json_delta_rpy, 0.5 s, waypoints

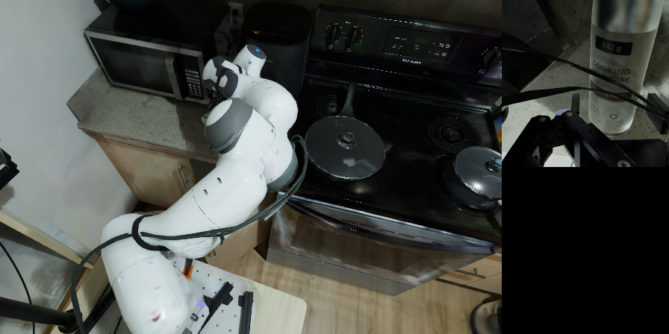R 669 157 47, -8 48 -87, -42 -81 -41, 68. Camera -63 -241 892, 52 17 -83, 32 -95 0

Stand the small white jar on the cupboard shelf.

{"arm": {"position": {"x": 6.7, "y": 7.7, "z": -22.6}, "rotation": {"roll": 0.0, "pitch": -0.3, "yaw": 0.0}, "grip": 0.78}}
